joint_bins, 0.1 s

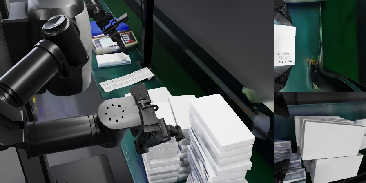R joints 67 -41 -59 -135 -3 -1 66, 248 -386 227, 38 39 -84, 93 -17 34, 92. L joints 12 59 15 -84 42 50 -22, 405 600 59, 52 -3 -86, -5 -100 0, 88. Camera -41 -1039 926, 25 79 -57, 95 -30 0

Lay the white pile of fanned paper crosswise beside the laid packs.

128 128 128 128 128 128 128 254 105 130 108 138 124 138 124 215
